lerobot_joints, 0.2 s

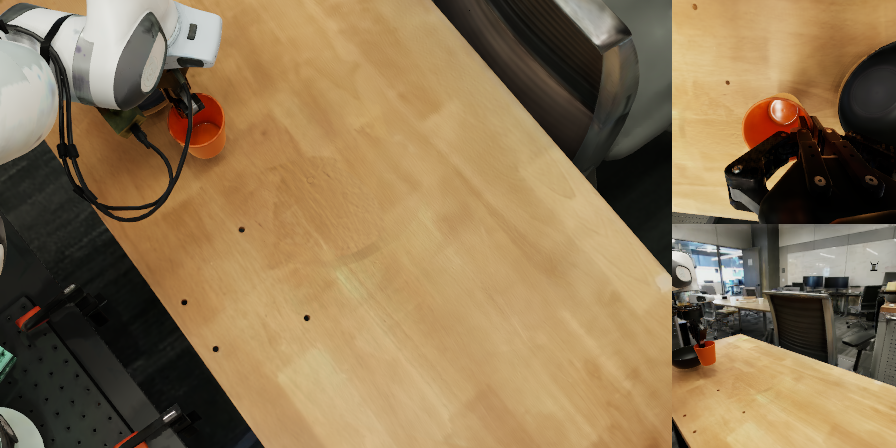R joints 16 14 11 -130 -15 142 39, 477 224 127, 3 -12 -99, 1 99 -12, 7. Camera 289 -360 1478, 18 23 -96, 79 -61 0
{"j1.pos": 16.3, "j2.pos": 13.9, "j3.pos": 10.7, "j4.pos": -130.4, "j5.pos": -15.2, "j6.pos": 142.1, "j7.pos": 39.0, "grip.pos": 8}

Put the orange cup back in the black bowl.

{"j1.pos": 16.4, "j2.pos": 10.2, "j3.pos": 12.3, "j4.pos": -129.3, "j5.pos": -11.6, "j6.pos": 136.1, "j7.pos": 36.7, "grip.pos": 0}
